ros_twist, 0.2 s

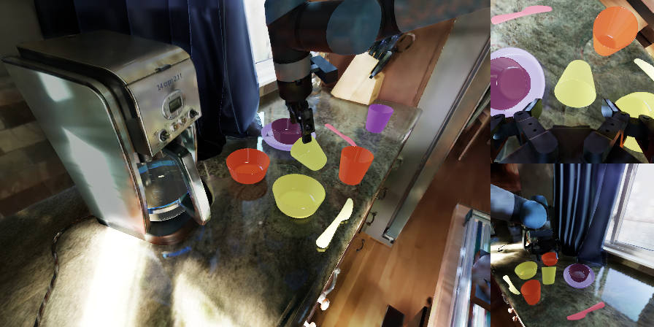R 510 16 128, -10 -26 -96, -78 62 -8, 85. Camera 251 516 429, 54 -59 -60, -74 -67 -1

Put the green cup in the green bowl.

twist: {linear: {x: -0.006, y: -0.001, z: -0.002}, angular: {x: -0.04, y: 0.03, z: -0.08}}
gripper: {position: 0.085}
